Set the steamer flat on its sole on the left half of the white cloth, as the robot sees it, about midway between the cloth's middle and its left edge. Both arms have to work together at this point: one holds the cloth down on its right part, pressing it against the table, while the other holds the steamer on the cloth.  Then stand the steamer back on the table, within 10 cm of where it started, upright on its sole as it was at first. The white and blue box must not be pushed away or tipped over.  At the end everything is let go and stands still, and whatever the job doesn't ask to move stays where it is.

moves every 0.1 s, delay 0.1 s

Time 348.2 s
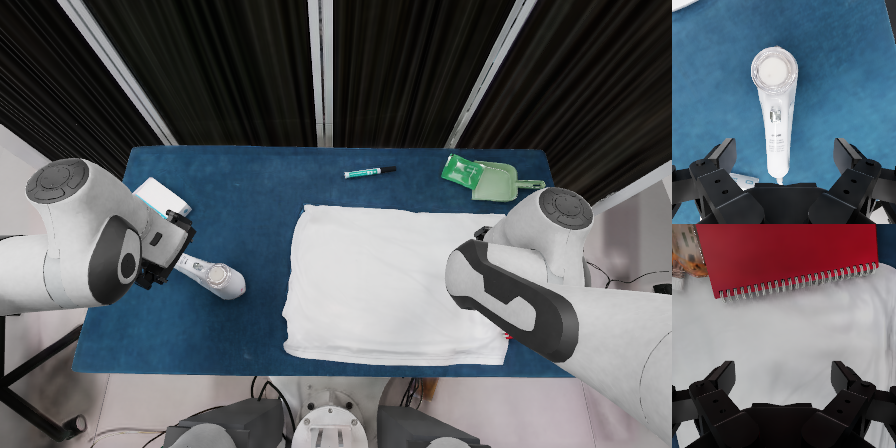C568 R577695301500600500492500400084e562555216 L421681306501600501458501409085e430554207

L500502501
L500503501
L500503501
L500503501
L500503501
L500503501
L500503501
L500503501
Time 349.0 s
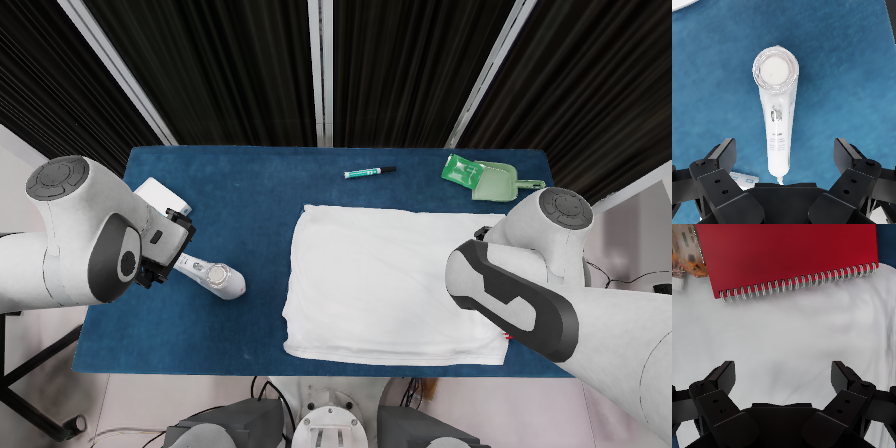C568 R577695301500600500492500400084e562555216 L421680306501600500459501409085e430554207

L500502501
L500501502
L500500502
L501499502
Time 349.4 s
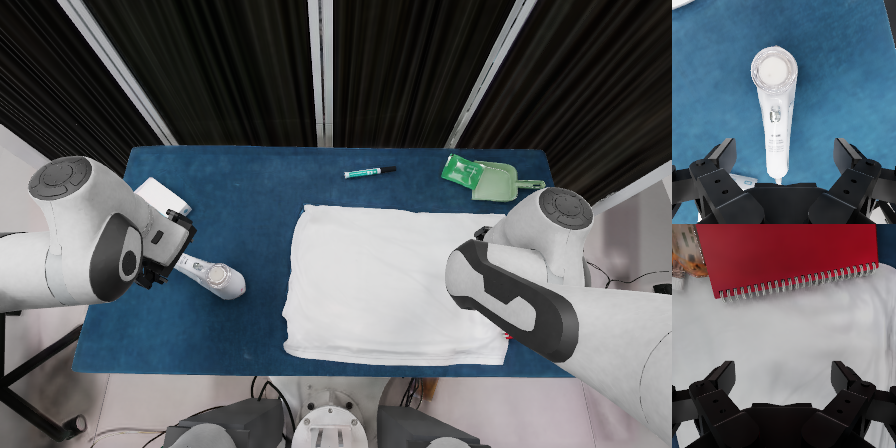C568 R577695301500600500492500400084e562555216 L421681306500600500459500409085e430553208

hold
hold
hold
hold
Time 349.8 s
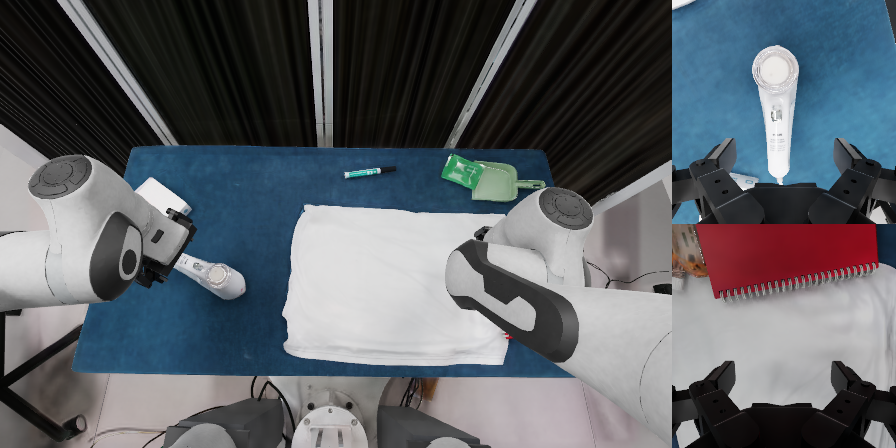C568 R577695301500600500492500400084e562555216 L421681306500600500458500409085e430553208

hold
hold
hold
hold
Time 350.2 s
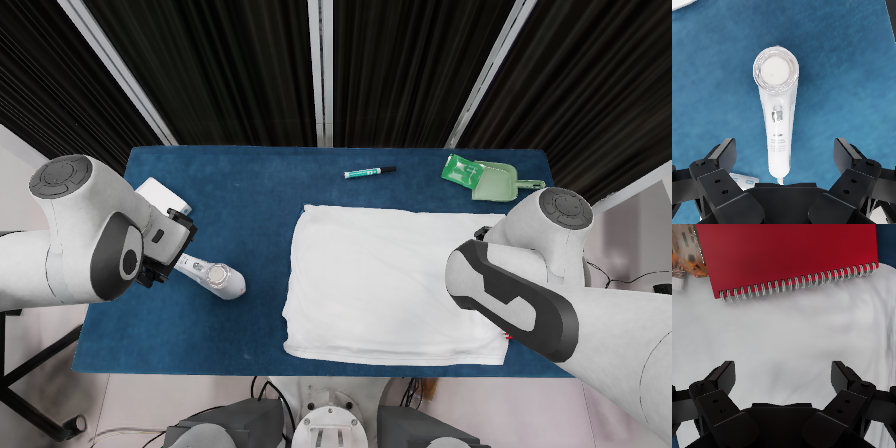C568 R577695301500600500492500400084e562555216 L422681306500600500458500409085e430553208

hold
hold
hold
hold
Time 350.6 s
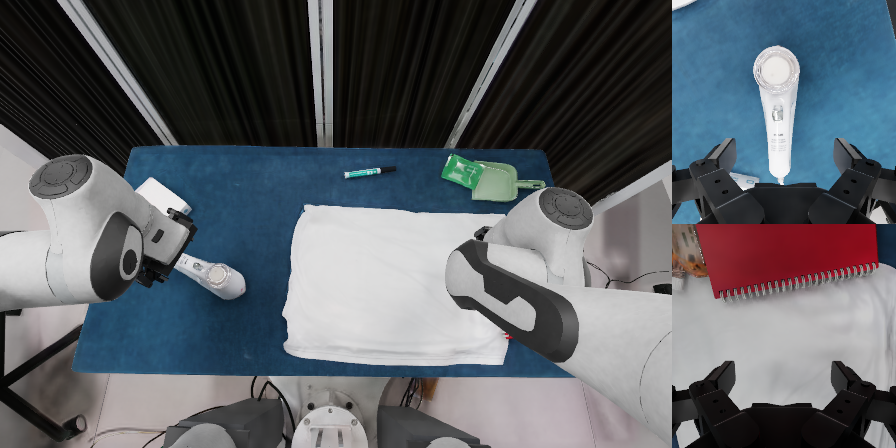C568 R577695301500600500492500400084e562555216 L422681306500600500458500409085e430553208

hold
hold
hold
hold
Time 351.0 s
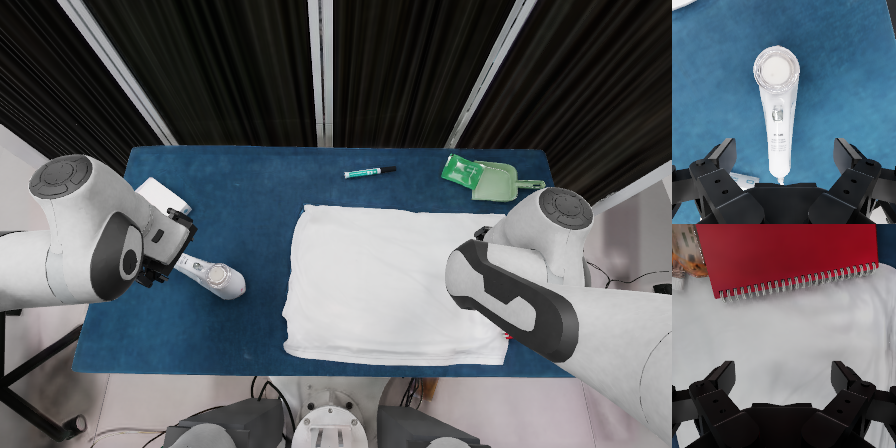C568 R577695301500600500492500400084e562555216 L422681307500600500458500409085e430553208

done
